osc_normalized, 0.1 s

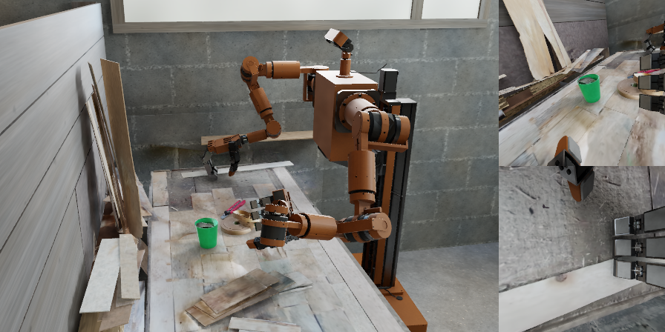R 448 -306 32, -31 20 -93, -52 79 34, 63, tips -133 -47 136, -163 -118 131, -141 -147 125, -116 -172 114. L 410 438 110, 94 1 -35, 11 -95 29, 121, tips -132 37 143, -216 178 107, -192 209 104, -161 232 94. Camera 564 1836 851, -10 -93 -34, -99 11 0

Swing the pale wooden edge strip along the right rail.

[0.017, -0.002, 0.004, -0.001, -0.004, -0.002, -0.09, 0.000, 0.000, 0.000, 0.000, 0.000, 0.000, 0.000, 0.000, 0.000, 0.000, 0.000, 0.000, 0.000, 0.000, 0.000, 0.000, 0.000, 0.000, -1.00, 0.000, 0.000, 0.000, 0.000, 0.000, 0.000, 0.000, 0.000, 0.000, 0.000, 0.000, 0.000]
